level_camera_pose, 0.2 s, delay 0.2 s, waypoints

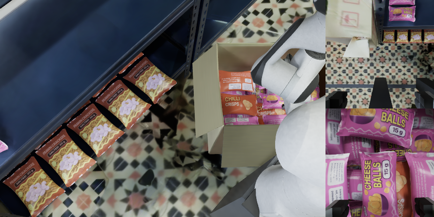R 437 1058 487, 0 100 -3, 1 -3 -100, 78. L -332 449 -73, 0 100 -1, 69 1 73, 78. Camera 1316, 0 93 38, 100 0 0
R609765372500600497501497400078 L417612232500600499569501573078

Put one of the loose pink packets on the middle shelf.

R610777372500600500500500400078
